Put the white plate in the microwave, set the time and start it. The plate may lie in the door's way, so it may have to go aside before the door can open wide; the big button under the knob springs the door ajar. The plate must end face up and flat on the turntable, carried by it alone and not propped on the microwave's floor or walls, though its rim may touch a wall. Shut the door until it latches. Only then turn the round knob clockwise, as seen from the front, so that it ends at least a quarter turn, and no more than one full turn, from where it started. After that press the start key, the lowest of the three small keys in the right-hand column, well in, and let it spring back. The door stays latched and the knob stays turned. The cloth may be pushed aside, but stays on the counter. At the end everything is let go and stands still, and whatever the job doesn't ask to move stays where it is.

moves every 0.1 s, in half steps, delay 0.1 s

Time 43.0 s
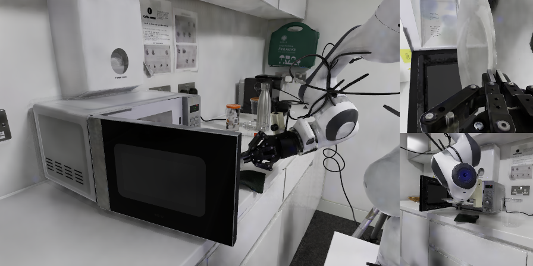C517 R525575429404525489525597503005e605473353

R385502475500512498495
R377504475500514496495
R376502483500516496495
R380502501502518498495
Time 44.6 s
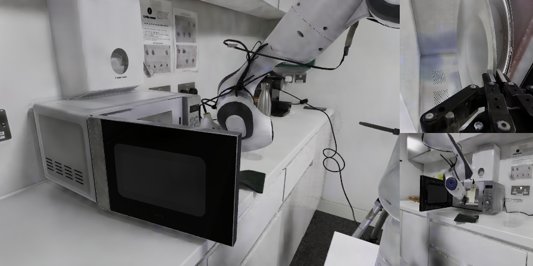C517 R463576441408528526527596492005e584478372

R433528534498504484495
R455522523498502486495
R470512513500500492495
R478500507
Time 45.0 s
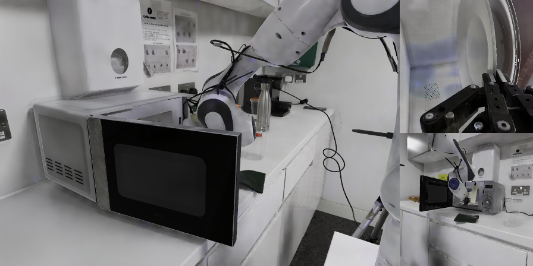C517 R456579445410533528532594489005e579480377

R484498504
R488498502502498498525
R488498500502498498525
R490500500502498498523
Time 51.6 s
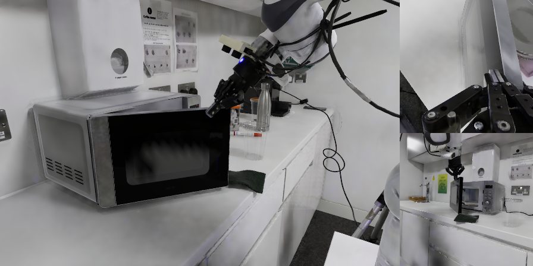C517 R506541422429571498475478594000e624480330

R460538643503526554500
R452544633505526552500
R447542617507524542500
R443534608507522536500
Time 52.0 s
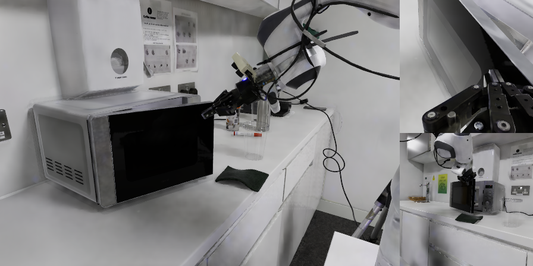C517 R502547442412547510497474596000e619475345

R443524596507518526500
R444520586507514520500
R444514573508510516500
R446508563506506514500
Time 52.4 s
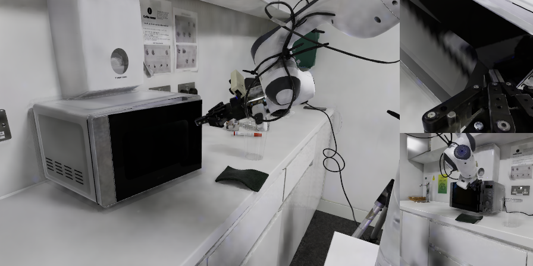C517 R497555454409536521511472595000e609473357

R449496553504502510500
R451486545504500508500
R451478541504498508500
R449474537502498508500
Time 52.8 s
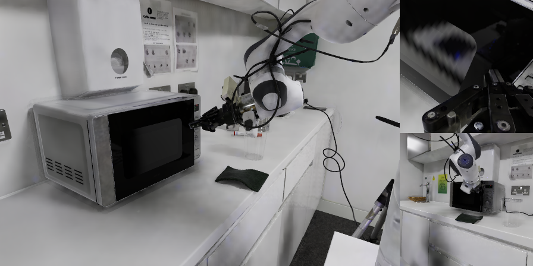C517 R492559460409534525515471595000e601474363

R447472539502496508500
R441472542502496506500
R445472539502496506500
R451472535502498506500
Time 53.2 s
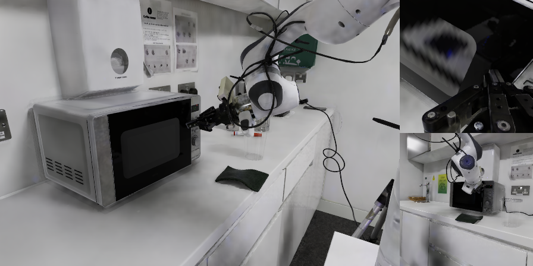C517 R489559462409533525515470594000e598474365

R457472529500498508500
R465472523500498508500
R469472519500498508500
R474472517500498508500
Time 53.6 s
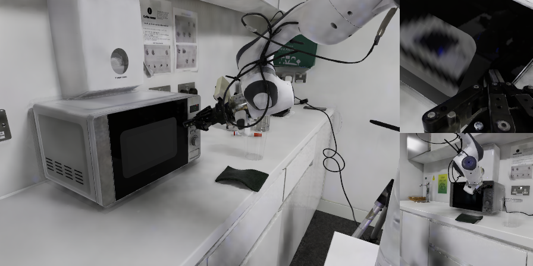C517 R487559464409533525514470594000e596474366

R476472515500498508500
R476472515500498508500
R500472502502504510500
R526472489504508514500
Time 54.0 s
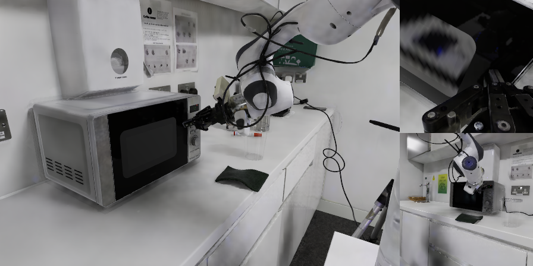C517 R487559464409533525515470594000e596474367

R554496493510522516514
R580518494516532516514
R590554512518542516533
R585578530520546515523
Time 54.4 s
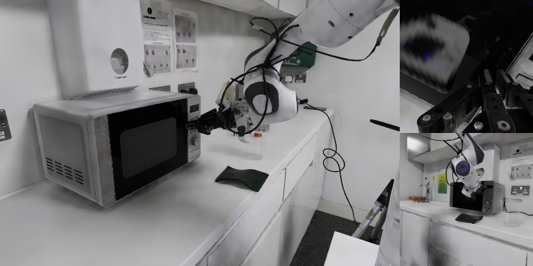C517 R491562466411527537528468591014e596474367

R569576538520542513536
R553574545518538510526
R533546533514524506517
R517520520510512504508
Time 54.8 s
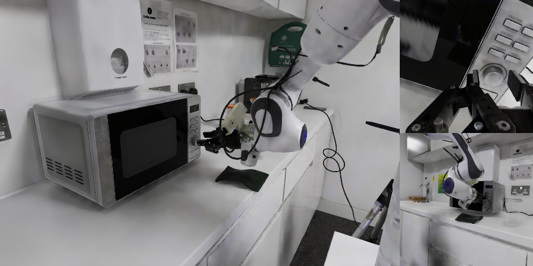C517 R502576472422519559551464578050e593475370

R510496508508504504500
R506480504506500504500
R506476502506500506500
R506476502506500506500
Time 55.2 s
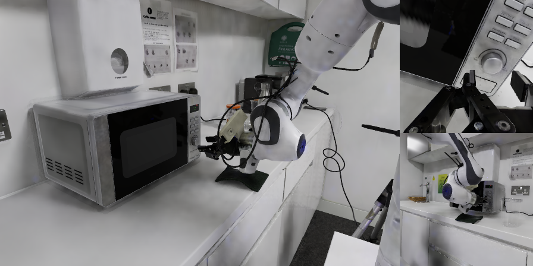C517 R502579473423518561552463577050e591476372

R504480498
R504484494
R502490490
R502492490
